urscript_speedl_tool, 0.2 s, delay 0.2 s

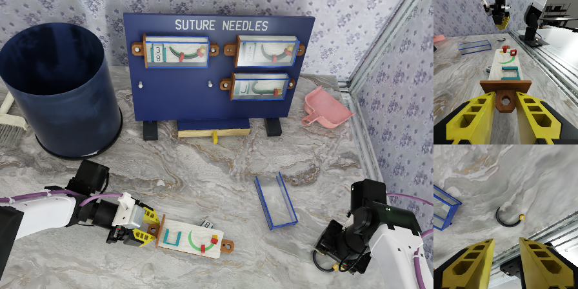R 345 765 182, 1 100 0, 81 0 -59, 36. L -63 784 233, 92 34 -17, -18 -1 -98, 28. Camera 841, 9 85 51, 99 -11 0

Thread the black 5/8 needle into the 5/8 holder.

speedl(in_tool([0.030, 0.031, 0.010, -0.01, -0.02, 0.41]), a=5) # right
rq_move(160) # right
speedl(in_tool([0.000, 0.000, 0.000, 0.00, 0.00, 0.00]), a=5) # left
rq_move(218) # left
